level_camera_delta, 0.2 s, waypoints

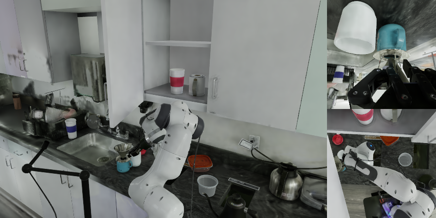R -216 764 1371, -75 65 12, -13 3 -99, 28. Camera 887, 0 31 95, 100 0 0

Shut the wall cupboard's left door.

R539480492501501499472
